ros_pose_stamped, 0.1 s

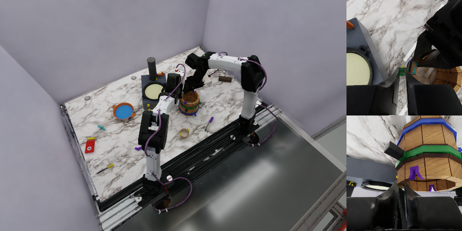R 362 -132 114, 10 25 -96, -99 11 -7, 13. L 377 -81 133, 54 -66 -52, -77 -64 1, 10. Camera -183 311 940, 45 -29 -85, -54 -84 0
right_pose: {position: {x: 0.3619, y: -0.1316, z: 0.1145}, orientation: {x: -0.664, y: 0.736, z: 0.060, w: 0.120}}
right_gripper: {position: 0.0126}
left_pose: {position: {x: 0.3769, y: -0.0810, z: 0.1330}, orientation: {x: 0.789, y: -0.370, z: 0.443, w: 0.213}}
left_gripper: {position: 0.0101}

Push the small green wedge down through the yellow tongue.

right_pose: {position: {x: 0.3620, y: -0.1315, z: 0.1144}, orientation: {x: -0.664, y: 0.736, z: 0.060, w: 0.120}}
right_gripper: {position: 0.0000}
left_pose: {position: {x: 0.3769, y: -0.0813, z: 0.1299}, orientation: {x: 0.789, y: -0.369, z: 0.445, w: 0.209}}
left_gripper: {position: 0.0000}
